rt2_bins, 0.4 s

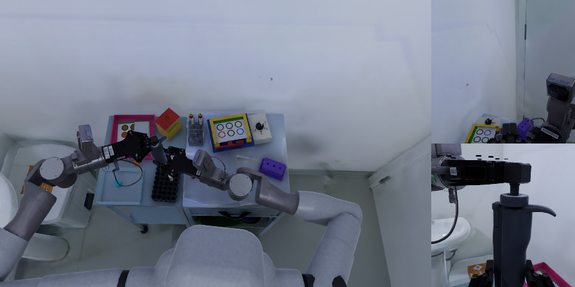R 365 173 268, 34 94 2, 94 -34 0, 38. L 370 168 379, 34 -94 1, -94 -34 0, 0. Camera 30 -1 1134, 40 1 -92, 2 -100 0

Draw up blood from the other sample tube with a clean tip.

0 128 128 135 128 128 128 255 128 128 147 128 128 128 255
